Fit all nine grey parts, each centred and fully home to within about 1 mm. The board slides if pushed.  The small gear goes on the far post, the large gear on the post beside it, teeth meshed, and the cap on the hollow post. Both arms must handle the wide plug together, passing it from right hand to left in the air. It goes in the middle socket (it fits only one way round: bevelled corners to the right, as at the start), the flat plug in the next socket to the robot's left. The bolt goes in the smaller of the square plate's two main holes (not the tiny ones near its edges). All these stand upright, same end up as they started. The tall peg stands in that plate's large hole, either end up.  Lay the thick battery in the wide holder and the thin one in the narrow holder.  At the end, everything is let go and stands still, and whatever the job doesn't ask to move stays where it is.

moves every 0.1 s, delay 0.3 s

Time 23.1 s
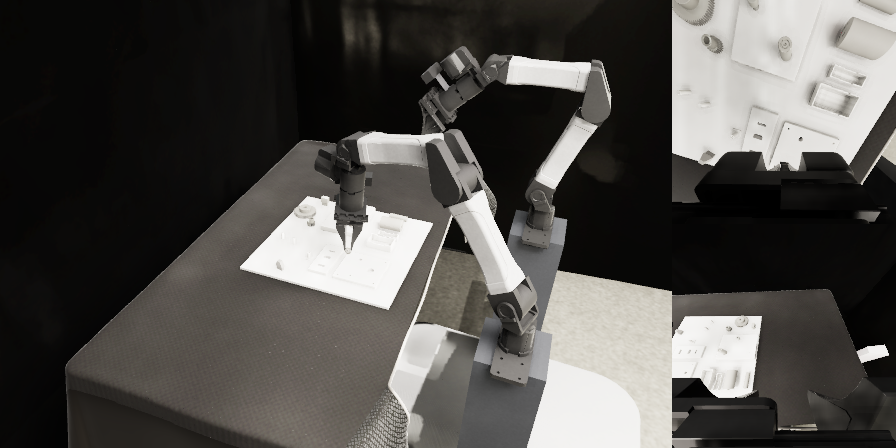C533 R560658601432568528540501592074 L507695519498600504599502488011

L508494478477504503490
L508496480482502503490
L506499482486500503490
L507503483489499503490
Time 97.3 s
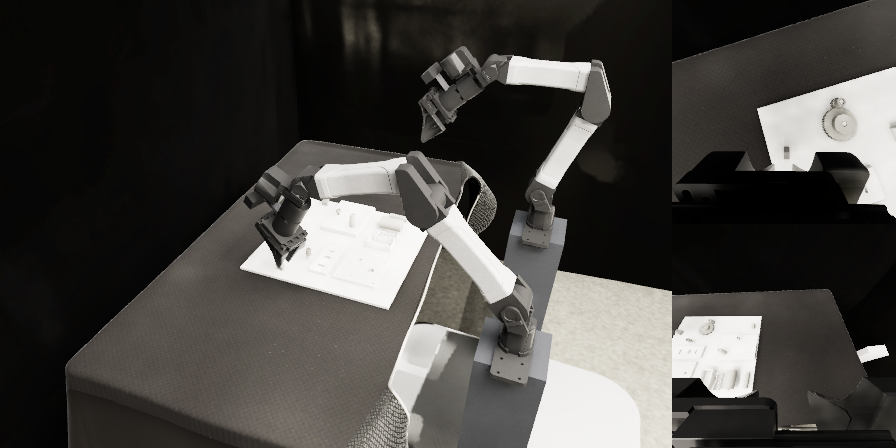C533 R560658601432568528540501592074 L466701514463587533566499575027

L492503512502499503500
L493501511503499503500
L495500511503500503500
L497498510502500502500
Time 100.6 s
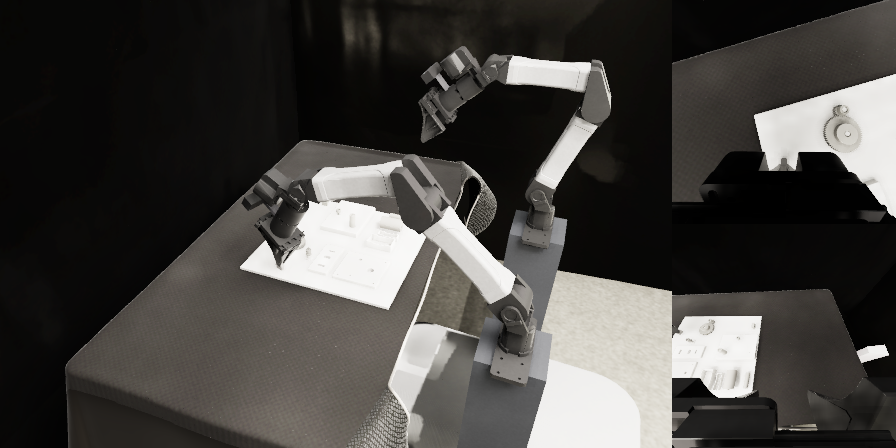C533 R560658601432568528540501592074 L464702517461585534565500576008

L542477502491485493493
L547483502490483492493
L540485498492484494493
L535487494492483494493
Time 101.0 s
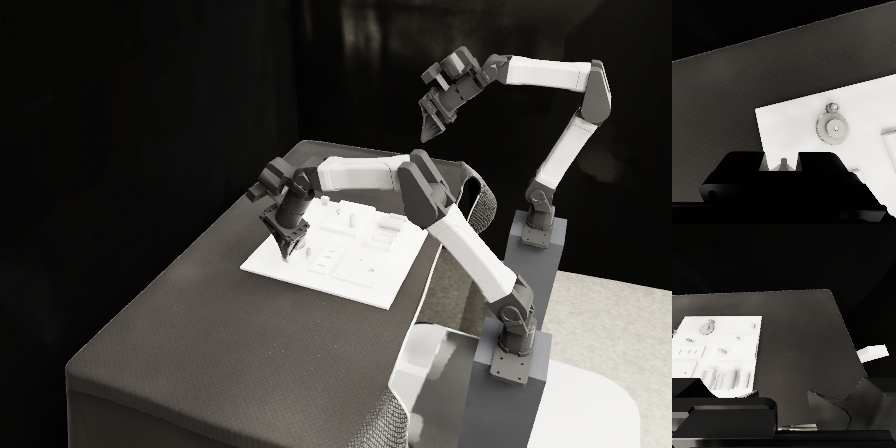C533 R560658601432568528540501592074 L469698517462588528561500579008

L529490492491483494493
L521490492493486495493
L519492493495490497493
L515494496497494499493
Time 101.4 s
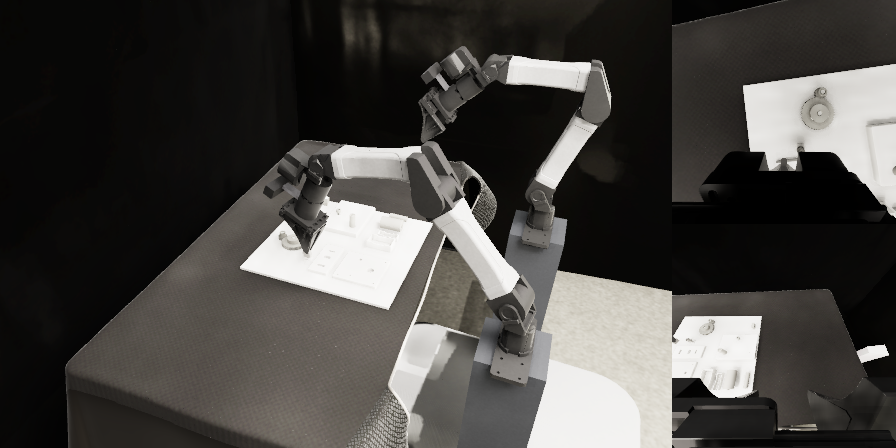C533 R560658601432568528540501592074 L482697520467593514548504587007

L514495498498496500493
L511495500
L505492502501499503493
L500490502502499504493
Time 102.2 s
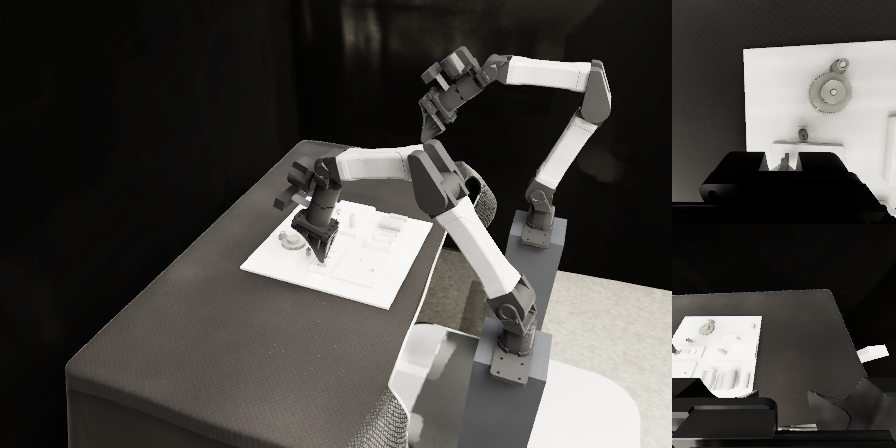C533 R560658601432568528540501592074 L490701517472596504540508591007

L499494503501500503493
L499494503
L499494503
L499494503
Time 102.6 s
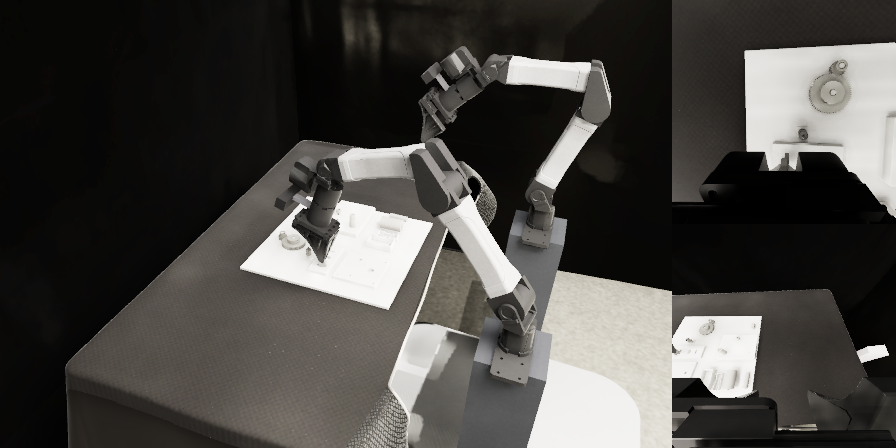C533 R560658601432568528540501592074 L490701517470595505540508591007

L499494503
L499494503
L500494502
L500494501
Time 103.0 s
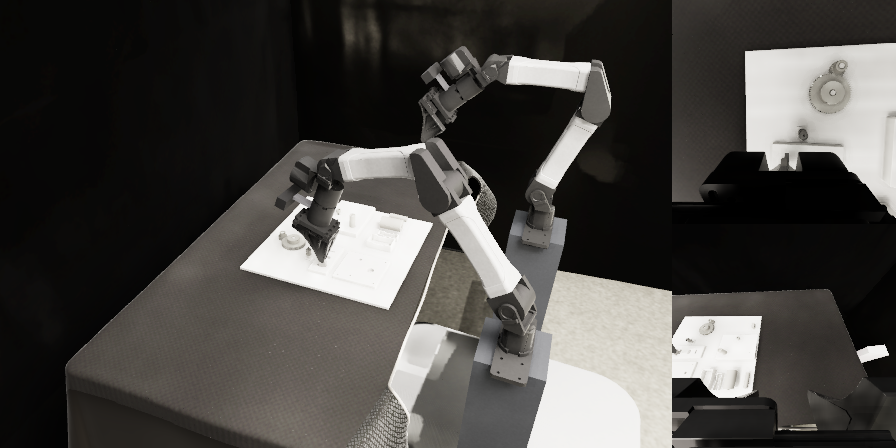C533 R560658601432568528540501592074 L490701517469595505540508591007

L500494500
L500495500
L500496500
L500498499
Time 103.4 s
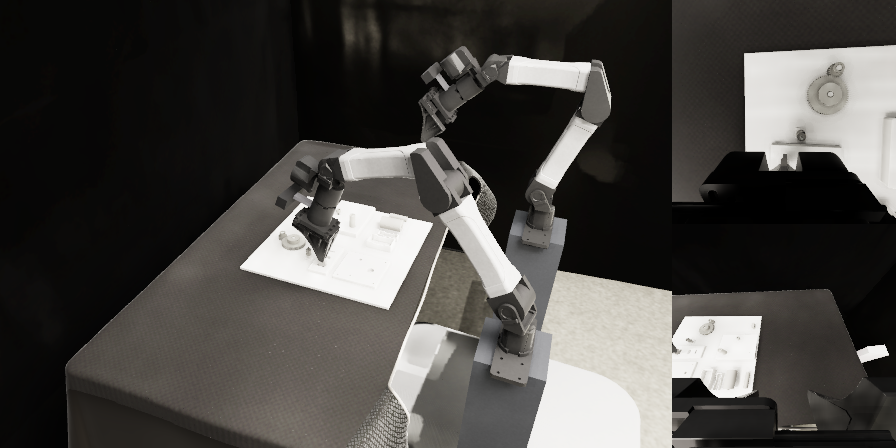C533 R560658601432568528540501592074 L490701518468595506540508591007

hold
hold
hold
L501501500
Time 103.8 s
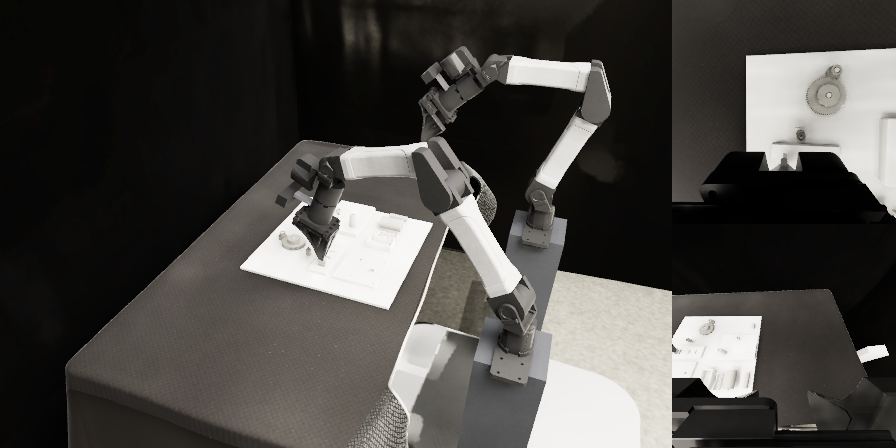C533 R560658601432568528540501592074 L490700518468595506540508591007

L501503500
L501504500
L501505500
L501506500
L500506500
L500506500
L499506501
L499506501
L499506501
L499506501
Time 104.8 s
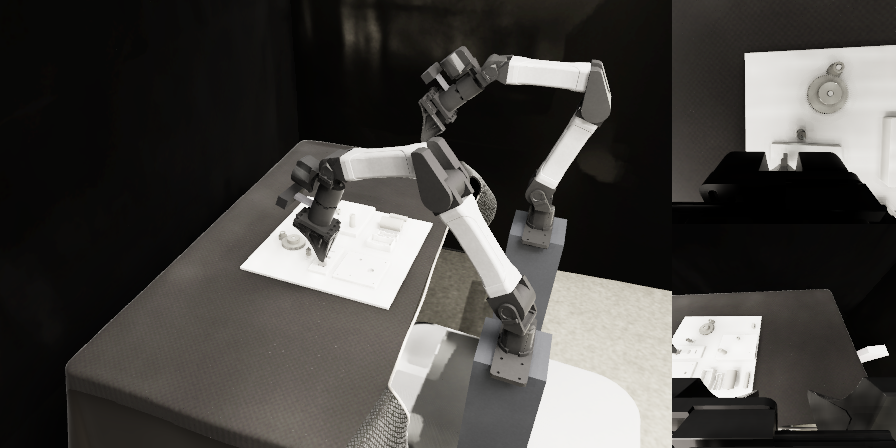C533 R560658601432568528540501592074 L490701518469595506540508591007

L500506500
L500505500
L500505500
L500506500
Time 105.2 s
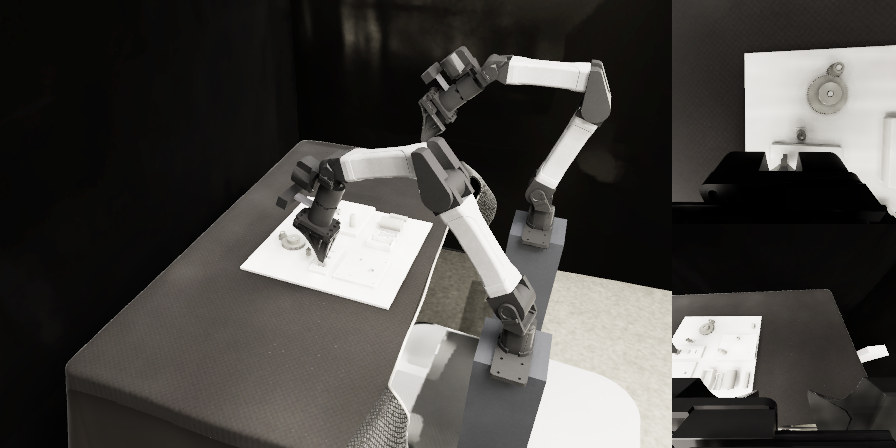C533 R560658601432568528540501592074 L490701518468595506540508591007

L500506500
L500505500
L500500500
hold
hold
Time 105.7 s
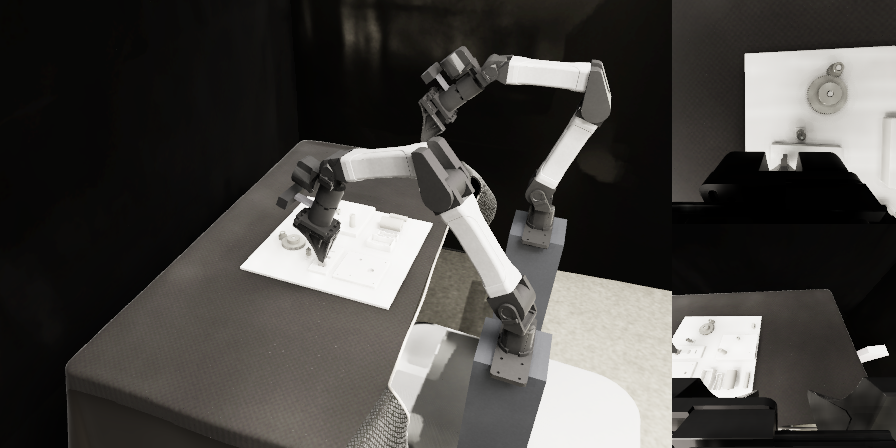C533 R560658601432568528540501592074 L490701518468594506540508591007

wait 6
L500502501
L501505502
L501507503
L502509503
L502510503
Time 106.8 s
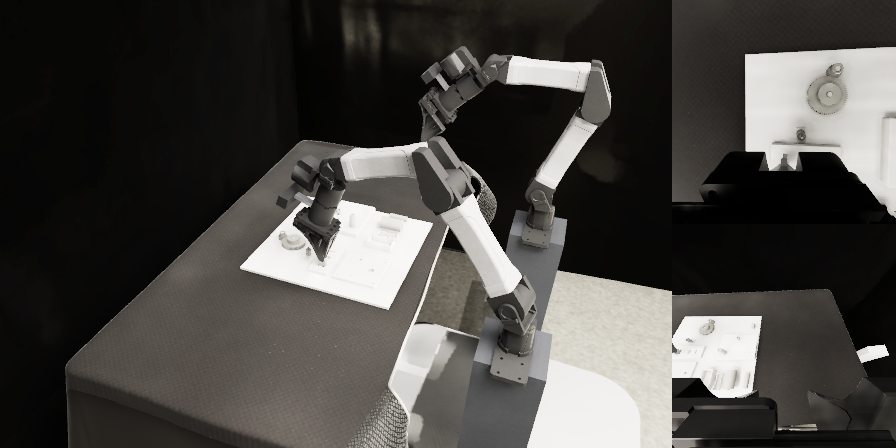C533 R560658601432568528540501592074 L490701518468594506540508591007

L501512503
L501514503
L501515503
L502517503
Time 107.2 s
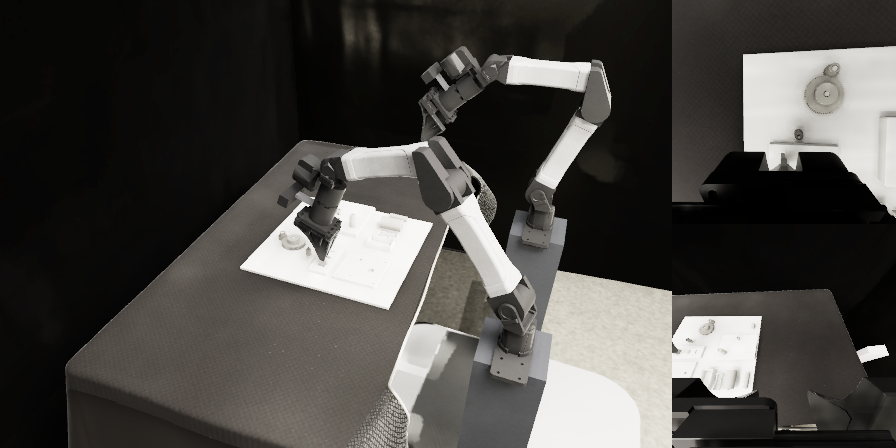C533 R560658601432568528540501592074 L490701519468594507540508591007

L503519502
L504520502
L504521501
L503521501
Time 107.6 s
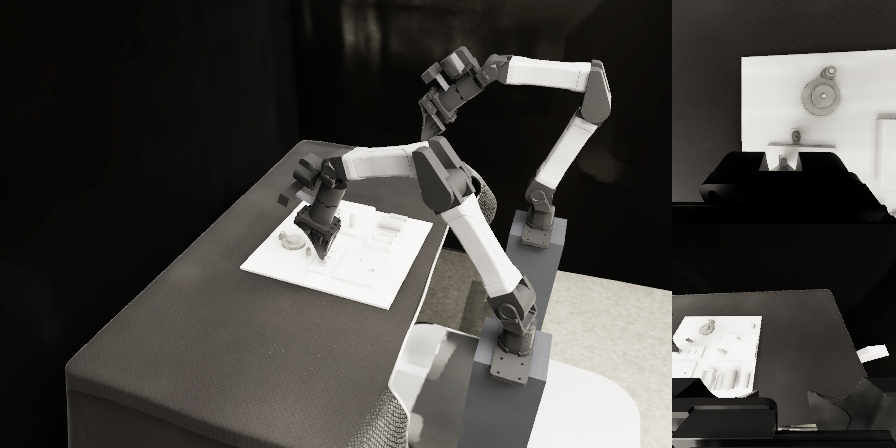C533 R560658601432568528540501592074 L490701520466594507540507591007

L502521501
L500521501
L499521501
L498521501
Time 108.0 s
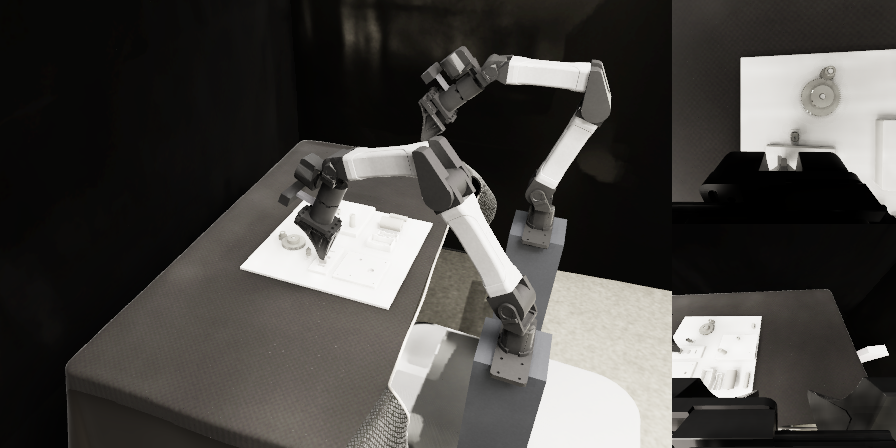C533 R560658601432568528540501592074 L490701520466594507540508591007

L497521500
L497521499
L497521498
L497521498
L496520497
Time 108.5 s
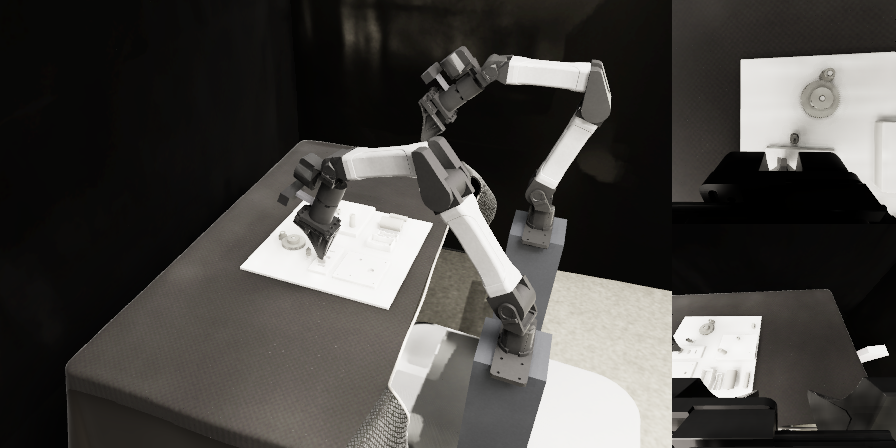C533 R560658601432568528540501592074 L489701521465594507540508591007

L497521497499500497493
L498520496499500497493
L499520496499500497493
L499520496499500497493
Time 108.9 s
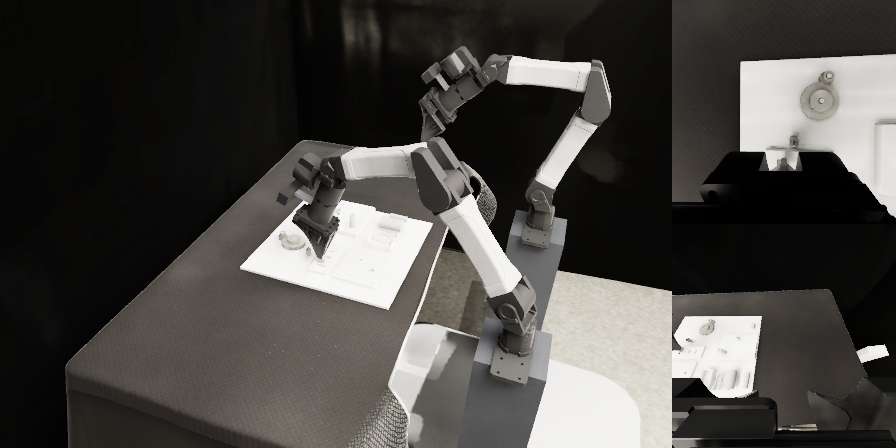C533 R560658601432568528540501592074 L488701521465593507540508591007

L500500500500500500493
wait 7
L500500502500500502493
L501498504501500503493
L501499504501500503493
L500499502
L500495502
L500492502
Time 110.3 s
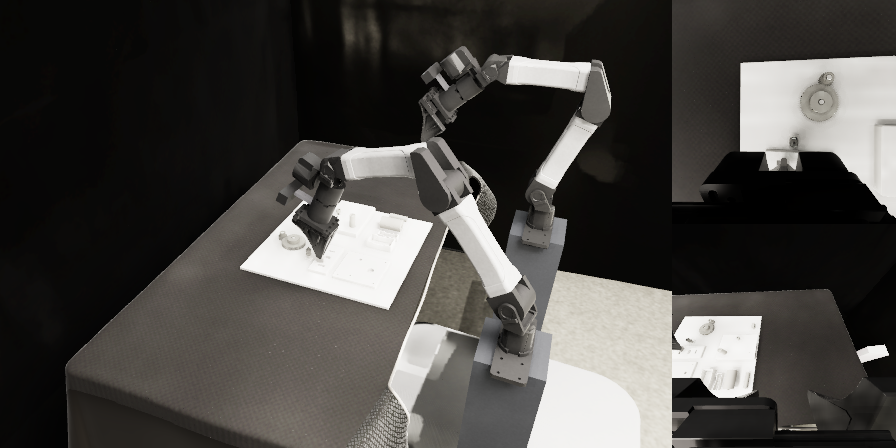C533 R560658601432568528540501592074 L488701521464593507540508591007

L501488501
L501484502
L501481501
L500478502
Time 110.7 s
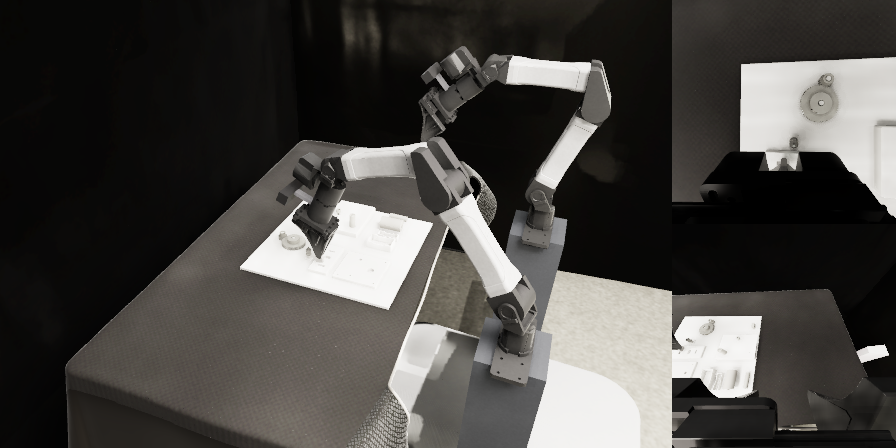C533 R560658601432568528540501592074 L488701522464593508540508591007

L501482501
L503486500
L503490500
L503491500
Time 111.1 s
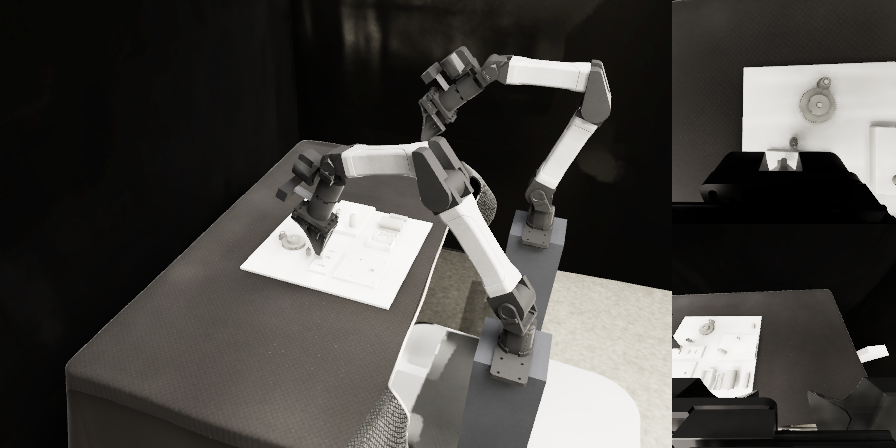C533 R560658601432568528540501592074 L487699522463593508540508591007

L502490500
L502490501
L502490501
L501490502
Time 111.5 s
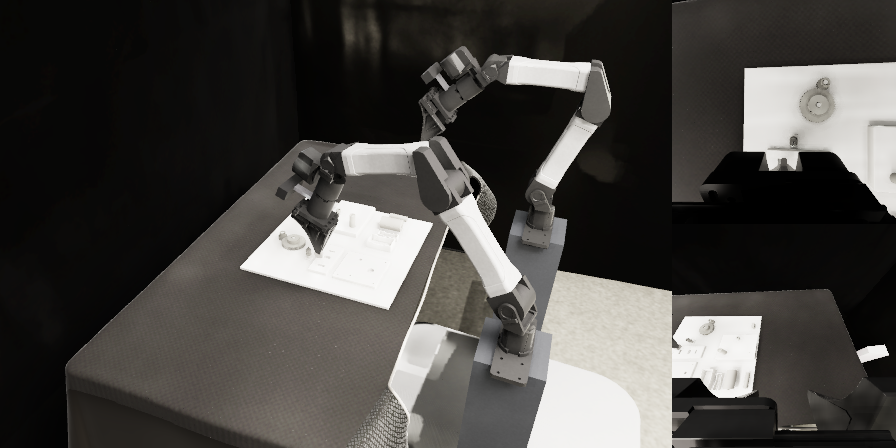C533 R560658601432568528540501592074 L488698522464593507540508591007

L500491502
L499491502
L498492501
L498496500
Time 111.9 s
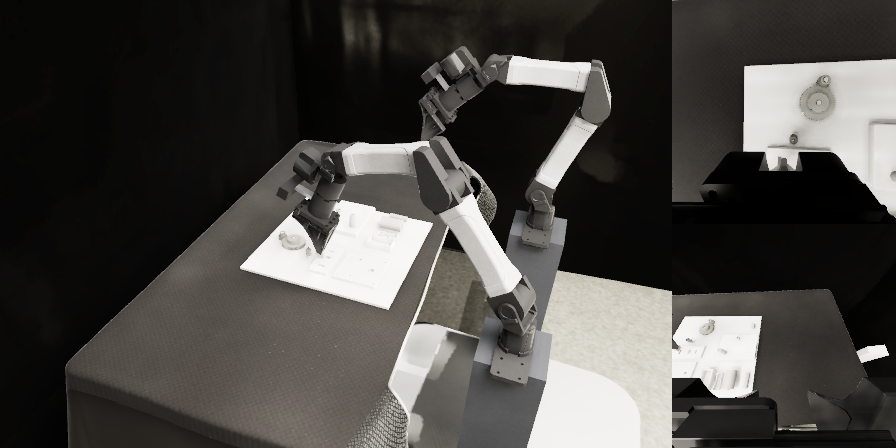C533 R560658601432568528540501592074 L489698522464593507540509591007

hold
L500502499
L501503499
L500503499
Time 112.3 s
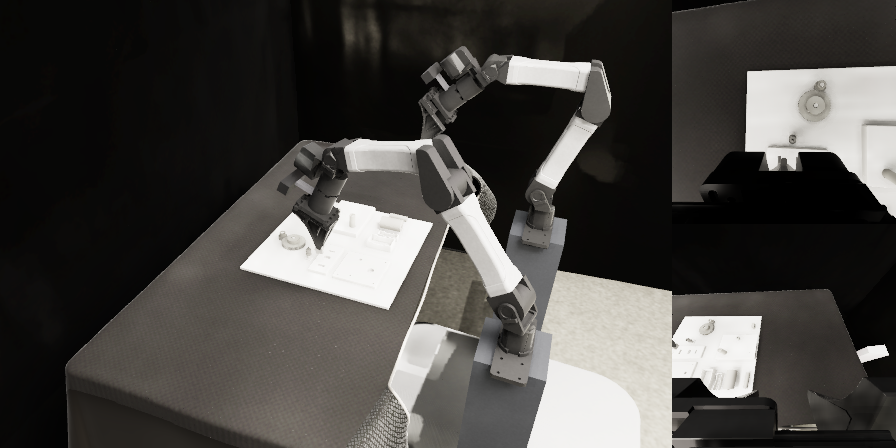C533 R560658601432568528540501592074 L488695522462592508540508591007

L500503499
L501503499
L501503499
L500503499
L500503499
L501503500
L501503500
L501503500
L500502499
L502504495499500498493
L503505492498500496493
L504506490498500495493
L504506492498500495493
L503508492498500496493
L502510492499501496493
L503512493499501496493
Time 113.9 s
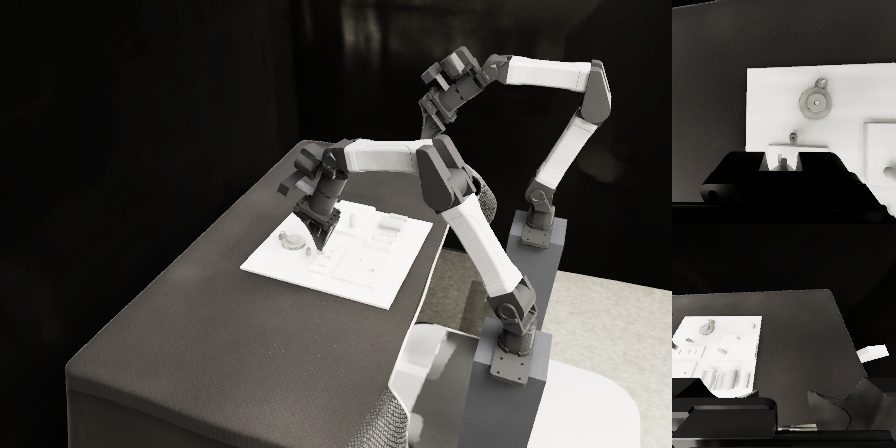C533 R560658601432568528540501592074 L489696521464593507539509592007

L503514493499501496493
L501510495
L499507498
L497504500
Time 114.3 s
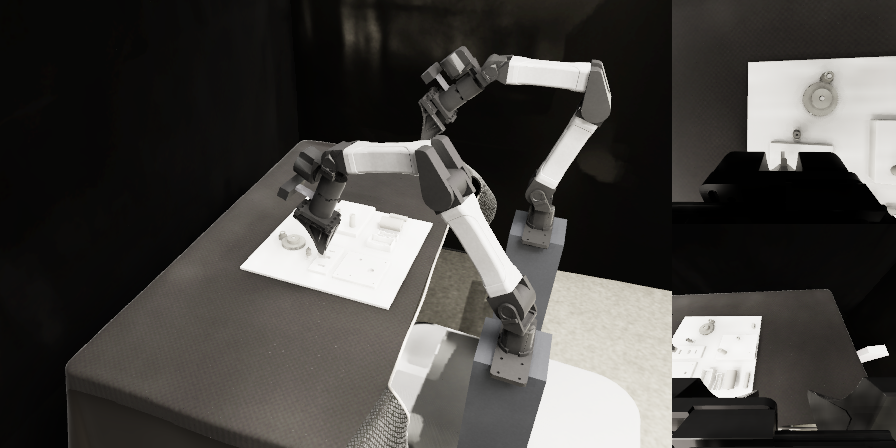C533 R560658601432568528540501592074 L490698519466594505539509592007

L497503500
L497503500
L497503500
L497503500
L498503500
L499503501
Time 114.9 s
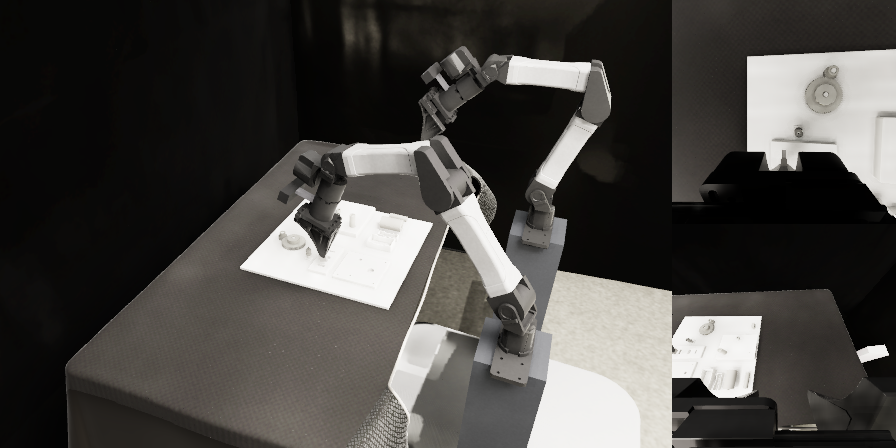C533 R560658601432568528540501592074 L490698518467594505539509591007

L500503501
L500503501
L500503500
L500503500
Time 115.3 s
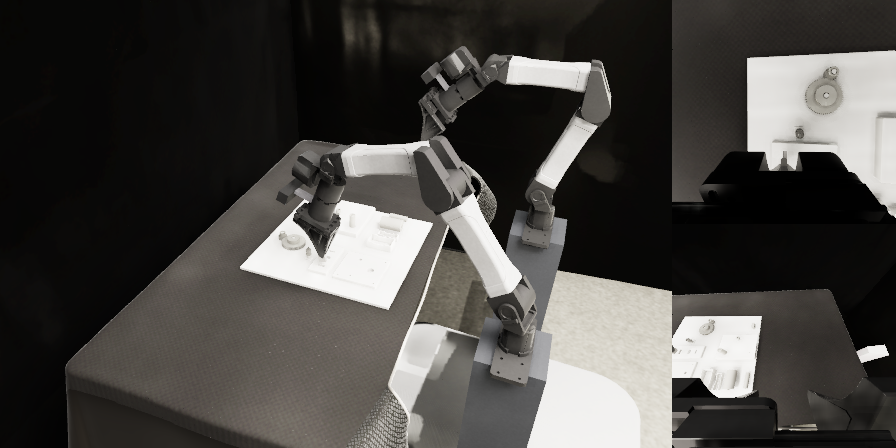C533 R560658601432568528540501592074 L490698518467594506540508591007

hold
hold
hold
hold
hold
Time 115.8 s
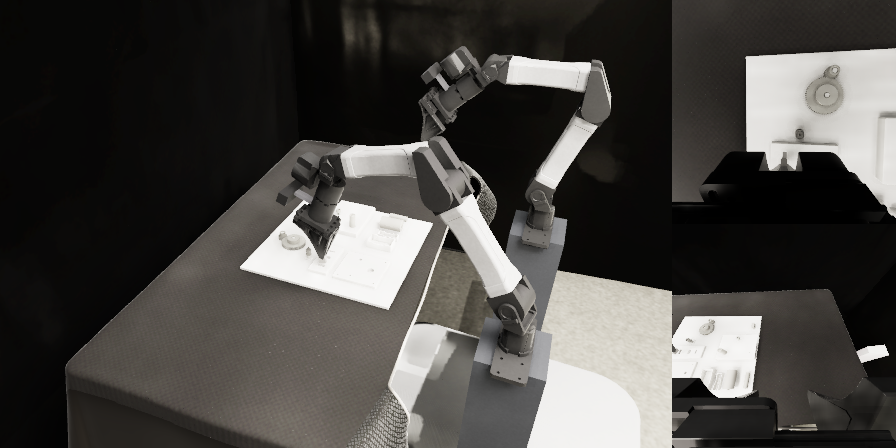C533 R560658601432568528540501592074 L490699518468595506540508591007

L499501500
L499502499
L499503500
L500505499
L500506499
L501507498
L502509497
L503509497
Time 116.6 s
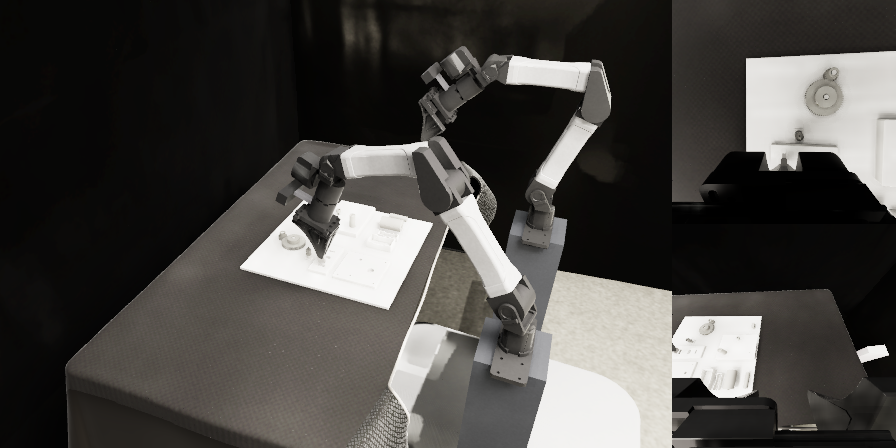C533 R560658601432568528540501592074 L489699519467594506540508591007

L504510496
L504509496
L504509496
L503507497
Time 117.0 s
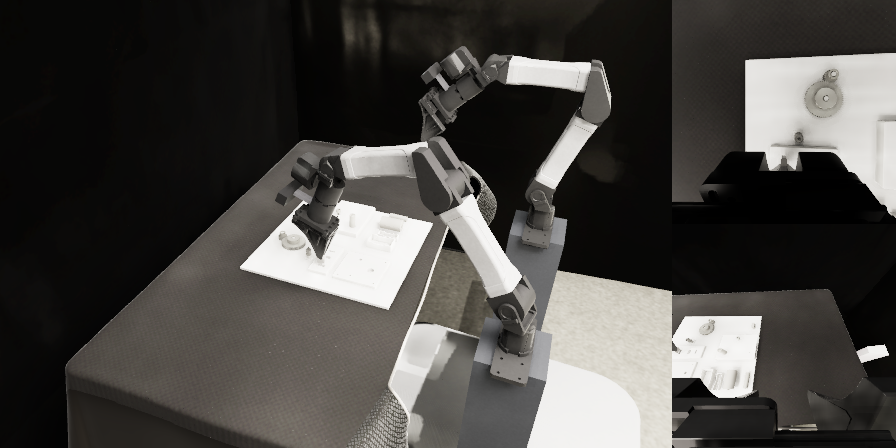C533 R560658601432568528540501592074 L489700519466594507540508591007

L502506497
L503506497
L503506497
L503506497
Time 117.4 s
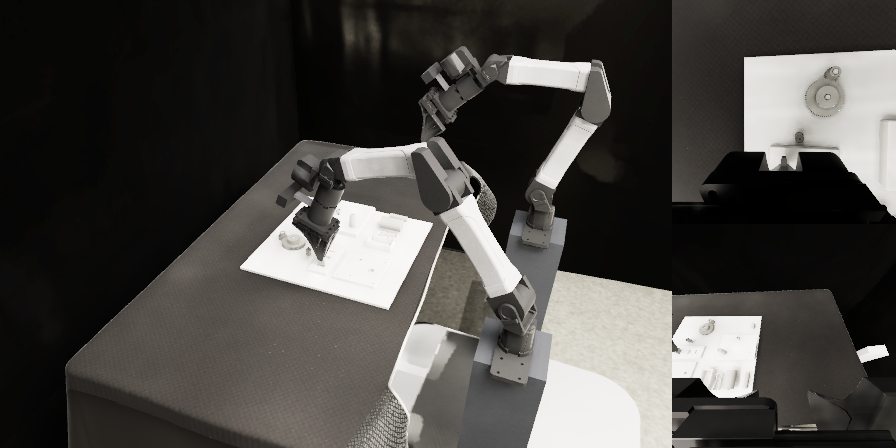C533 R560658601432568528540501592074 L489701519467594507540508591007

L503505497
L502503498
L501502498
L500500500
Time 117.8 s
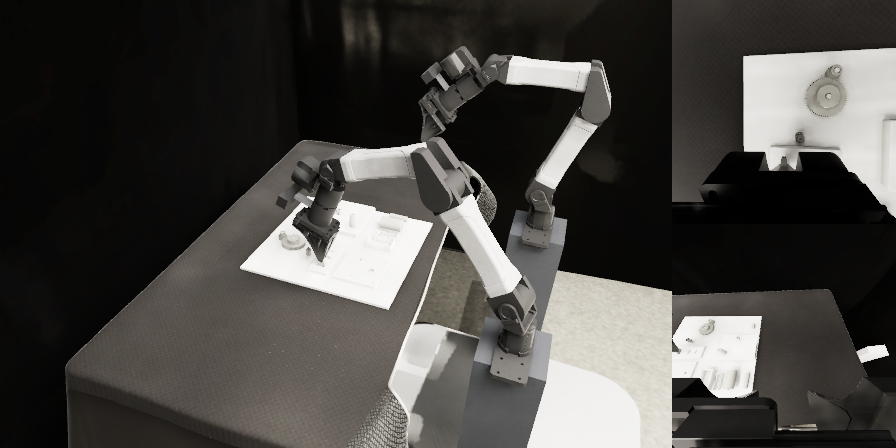C533 R560658601432568528540501592074 L489702519467594506540508591007

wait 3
L499500500
L498500501
L498501501
L498500501
L498499500
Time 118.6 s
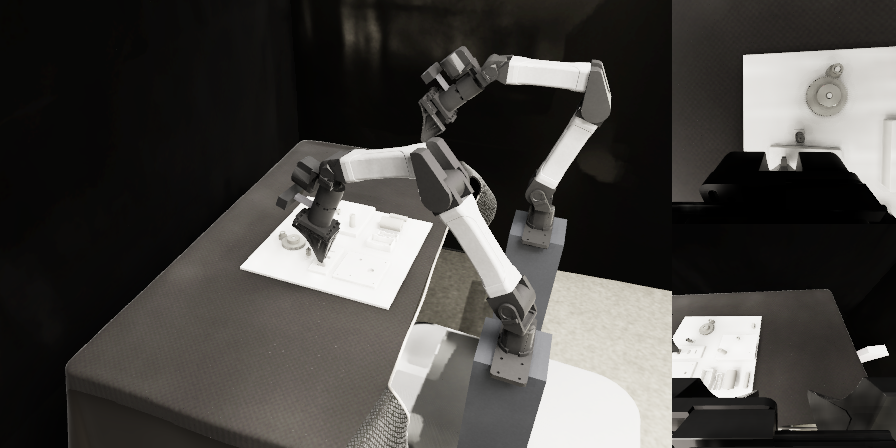C533 R560658601432568528540501592074 L489702519467594506540508591007

L498497501
L497498501
L496498501
L496498501
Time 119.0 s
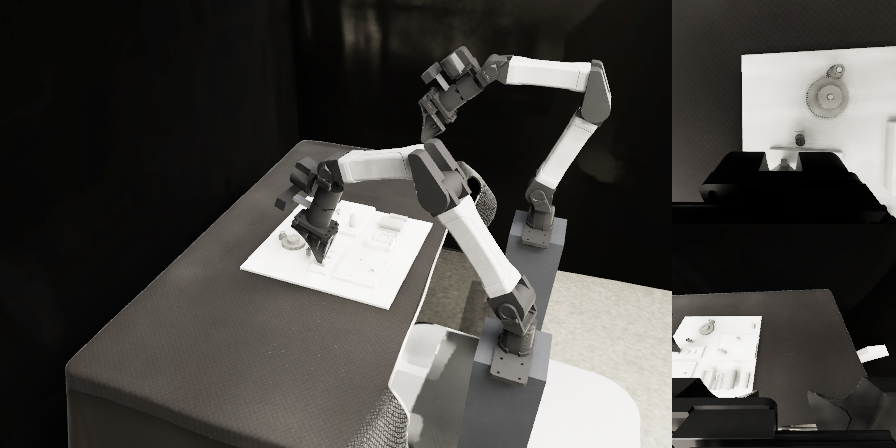C533 R560658601432568528540501592074 L489703519468595505540508591007

L496498501
L496498501
L496498501
L500500500500500500493
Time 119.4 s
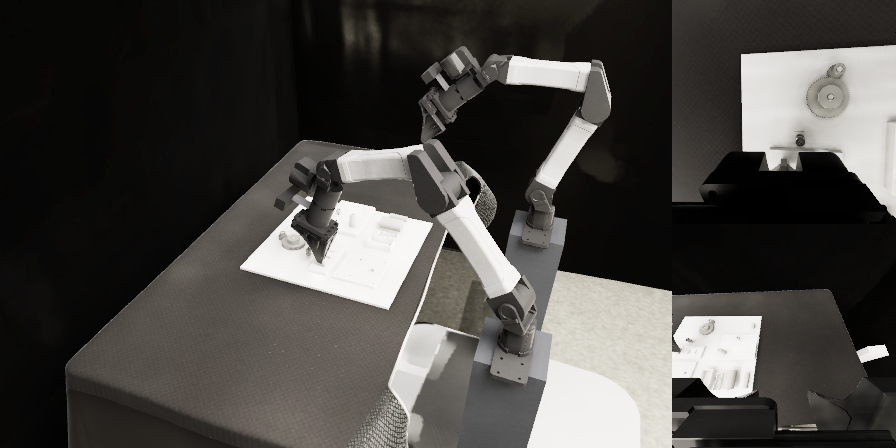C533 R560658601432568528540501592074 L489703519469595505540508591007

hold
hold
hold
hold
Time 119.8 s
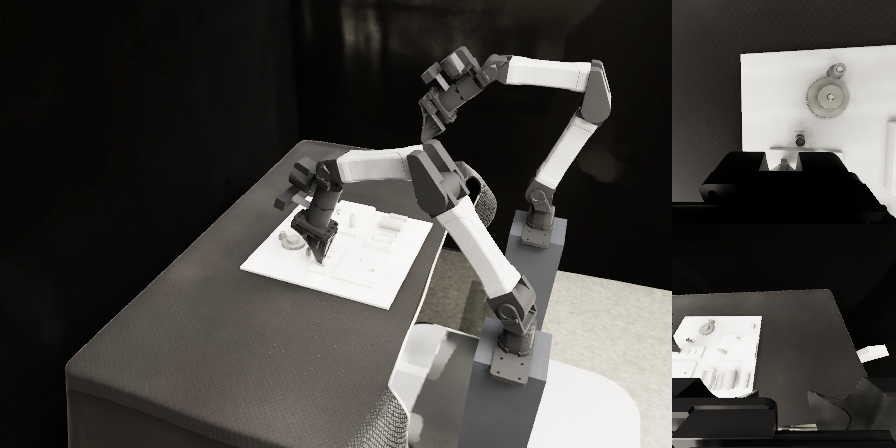C533 R560658601432568528540501592074 L489703519469595505540508591007

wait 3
L501500500501500501493
L502500499502500502493
L503500499504501504493
L503499499506501506493
L503499499507501506493
L503499499507501506493
L503499499507501506493
L503498499507501506493
